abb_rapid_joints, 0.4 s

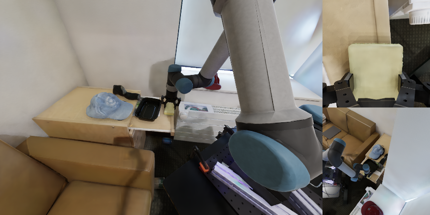R joints -195 -46 116 -159 -90 28, 546 -10 -16, 0 0 -100, -68 -73 1, 54. Camera 73 411 500, 62 -45 -64, -55 -83 5
MoveAbsJ [-195.1,-46.5,116.0,-159.3,-90.1,27.7], vmax, fine, tool0;
g_MoveTo 54.4;

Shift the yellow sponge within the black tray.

MoveAbsJ [-195.3,-49.2,116.5,-157.1,-89.7,27.5], vmax, fine, tool0;
g_MoveTo 14.6;
